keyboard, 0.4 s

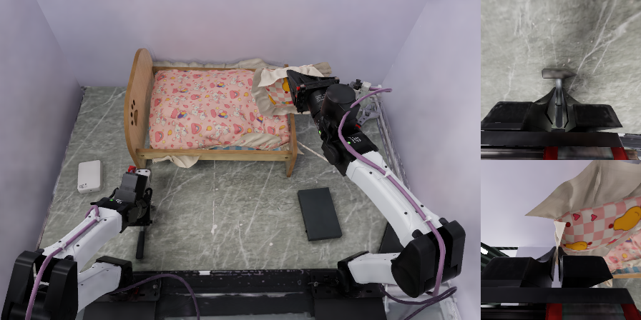R 145 579 595, -17 7 98, 7 100 -5, 5. L -265 949 366, -5 89 45, 100 4 5, 13. Camera 969, 2 86 52, 100 -3 0

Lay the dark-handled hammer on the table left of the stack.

R> a47 f1 w10 q3 x5 L> d1 r1 w1 z26
